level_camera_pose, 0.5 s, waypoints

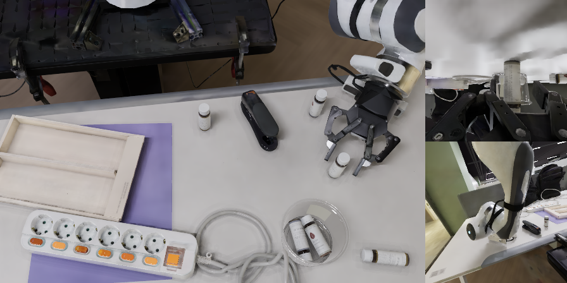R 251 749 329, -48 46 -75, 84 0 -54, 56. Camera 788, 0 89 45, 100 0 0
R563687332452546425584500446056

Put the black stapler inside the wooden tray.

R563687333453547425585500447056
